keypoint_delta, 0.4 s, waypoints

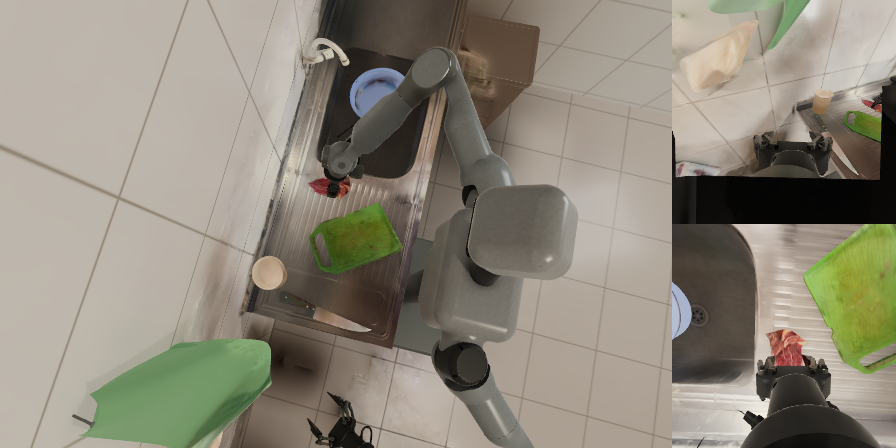R -17 1432 429, -10 99 2, -15 0 -99, 67. L -51 1211 -279, -64 59 50, 61 -1 80, 89. Camera 1578, 0 98 20, 100 0 0

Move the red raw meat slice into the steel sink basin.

R500503502495501461507501541
